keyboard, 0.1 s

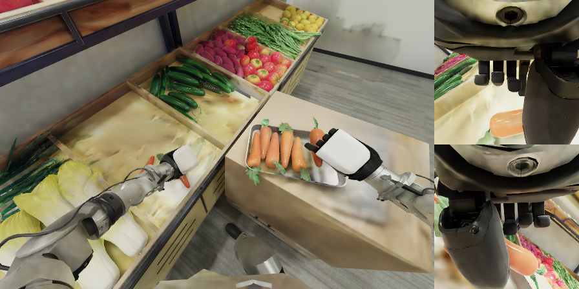R 289 430 275, -11 76 64, -84 -41 34, 27, tips -28 86 182, -24 128 190, -32 92 126, -46 99 117, -68 102 119. L -164 554 281, -12 99 9, -83 -5 -56, 60, tips -65 -71 181, -69 -145 189, -57 -90 120, -70 -97 107, -91 -102 104. Camera 830, -3 81 58, 100 4 0

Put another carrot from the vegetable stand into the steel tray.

R> d1 f4 x27 L> f3 w1 z7
